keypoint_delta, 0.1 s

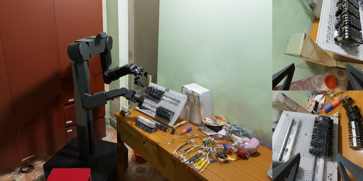R 111 743 1729, 91 39 -16, -41 77 -49, 70. L 86 669 2044, 73 62 -29, -61 39 -69, 99. Camera 874, 0 34 94, 100 0 0

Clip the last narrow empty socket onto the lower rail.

R480486494503490499502498494
